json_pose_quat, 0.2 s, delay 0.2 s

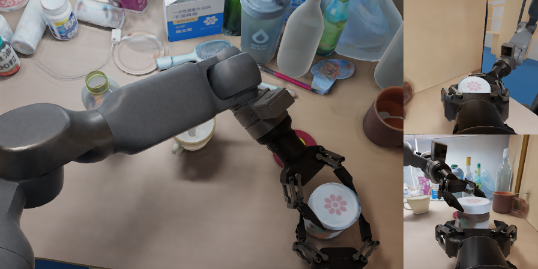R 403 -185 46, 96 17 -21, 17 -98 0, 103. L 387 -192 96, -55 -73 -40, -80 60 0, 84. Camera 122 4 941, 40 7 -91, 16 -99 0
{"right": {"position": [0.403, -0.185, 0.046], "rotation": [0.054, -0.774, -0.069, -0.627], "gripper": 0.103}, "left": {"position": [0.387, -0.192, 0.096], "rotation": [0.492, 0.371, -0.748, 0.245], "gripper": 0.084}}

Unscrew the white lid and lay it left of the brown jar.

{"right": {"position": [0.403, -0.182, 0.045], "rotation": [0.058, -0.774, -0.069, -0.627], "gripper": 0.040}, "left": {"position": [0.388, -0.193, 0.096], "rotation": [0.492, 0.372, -0.747, 0.247], "gripper": 0.043}}
